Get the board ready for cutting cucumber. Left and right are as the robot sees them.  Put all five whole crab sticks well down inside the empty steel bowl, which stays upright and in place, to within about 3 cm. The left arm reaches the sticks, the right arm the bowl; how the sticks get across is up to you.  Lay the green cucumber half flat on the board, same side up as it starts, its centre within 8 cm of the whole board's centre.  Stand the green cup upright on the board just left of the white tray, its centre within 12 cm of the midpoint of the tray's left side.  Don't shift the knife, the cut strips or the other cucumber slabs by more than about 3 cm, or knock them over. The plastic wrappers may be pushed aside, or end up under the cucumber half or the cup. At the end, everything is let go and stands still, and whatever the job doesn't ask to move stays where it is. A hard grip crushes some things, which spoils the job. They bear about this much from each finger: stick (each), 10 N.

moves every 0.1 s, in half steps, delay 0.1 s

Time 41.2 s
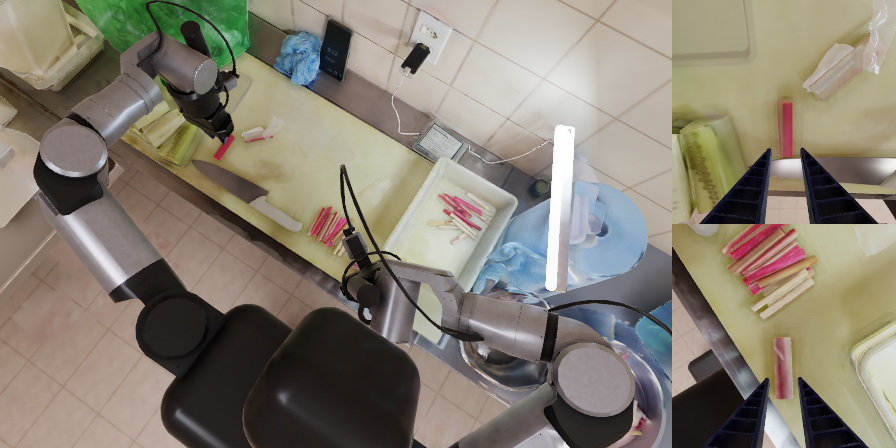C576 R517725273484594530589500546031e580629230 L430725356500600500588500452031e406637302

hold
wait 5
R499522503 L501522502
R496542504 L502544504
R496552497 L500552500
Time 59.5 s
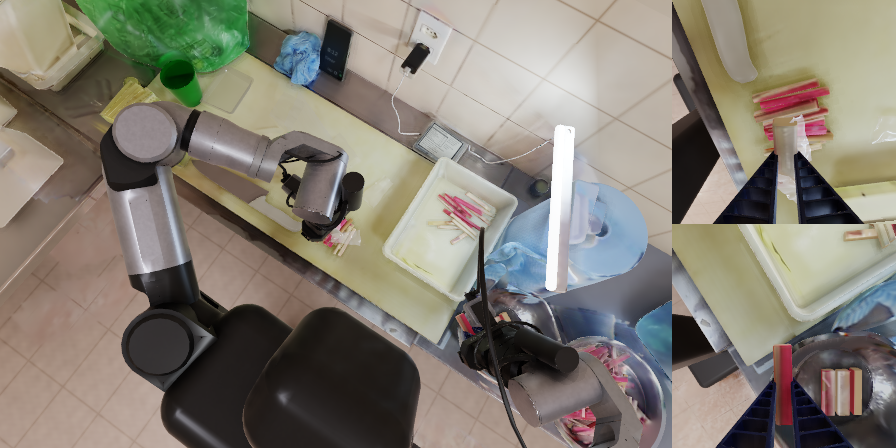C576 R574717241484594530588500547016e595629162 L501723296500600500569500572017e438630310

R554506478 L542498441500524500500
R548518481 L543498443500524500500
R545530482 L543498443500522500500
R534542488 L542502446499524498500
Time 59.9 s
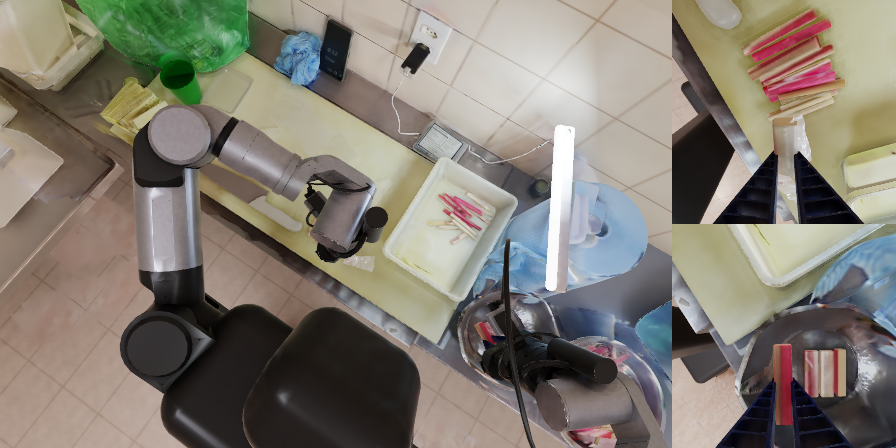C576 R584719237484594530588500547016e593630157 L509723284500600500581500559017e450630309

R527546491 L540508449499524498500
R513530494 L525506470502514499500
R507528496 L517518480502508499500
R507532501 L514530484
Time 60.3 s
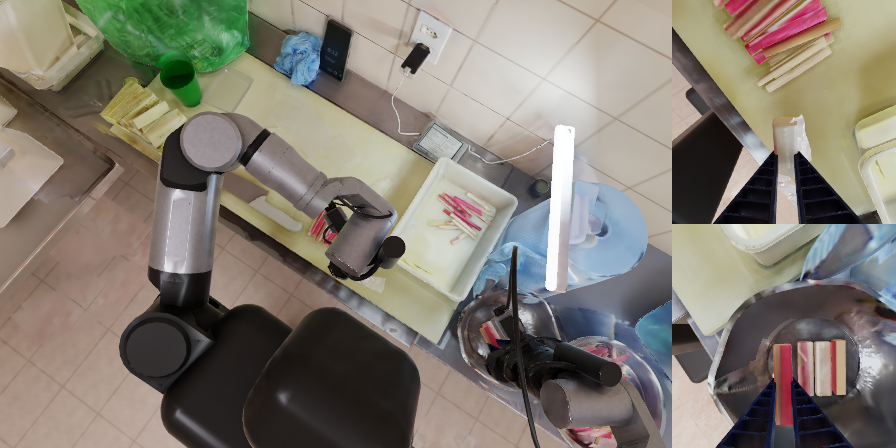C576 R588727236484594530589500546016e594631158 L516724275500600501588499548017e460631308

R505532497 L510532484498504501500
R505522497 L508522489
R504518498 L504520496
R504516500 L502520499
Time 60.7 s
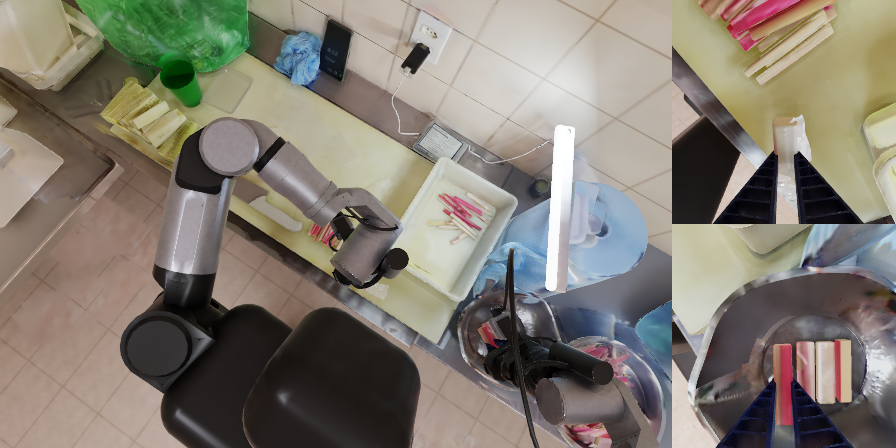C576 R589732235484594530589501546016e595631160 L518730273500600500589499545017e464634307

R503512501 L500518500
R503510501 L502514499
R503510501 L502512499
R504508498 L500512500
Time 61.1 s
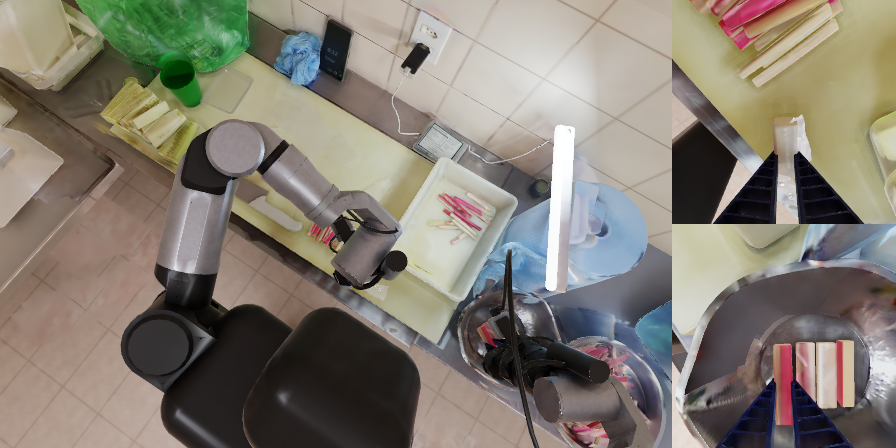C576 R590734236484594530589501546016e596632161 L518733273500600500589500545017e465636307

R504508498 L500512500
R503508501 L500512500
R503506501 L500508500
R503504501 L500504500
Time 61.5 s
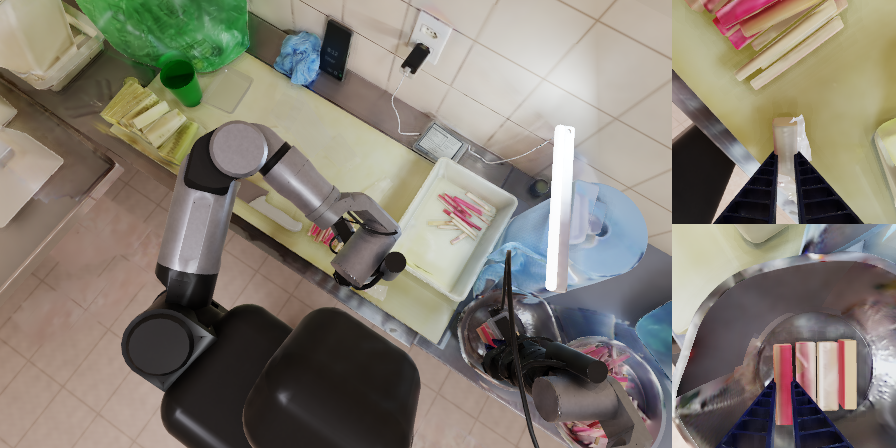C576 R590736235484594530589501546016e596632161 L518735273500600500589500545017e466637308

hold
hold
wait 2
R500500500500500500516 L500500500500500500515
R500500500500500500516 L500500500500500500515
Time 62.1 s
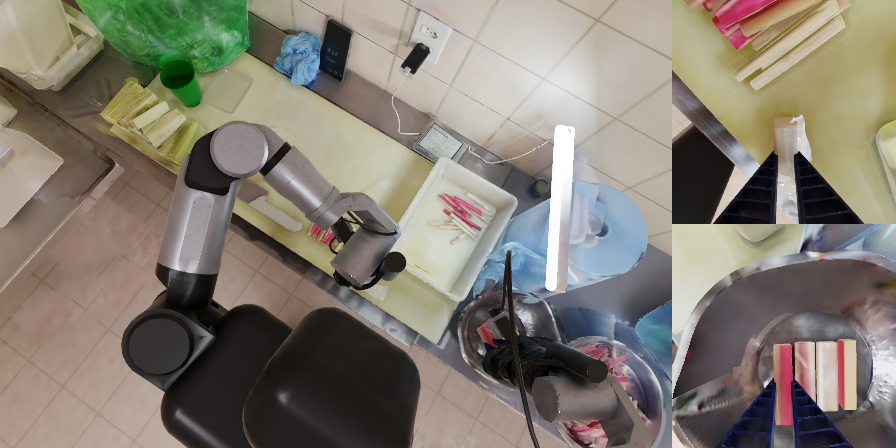C576 R590736236484594530589501546019e596632162 L518735273500600500589500545020e466637308

R500500500500500500509 L500500500500500500508
hold
hold
hold
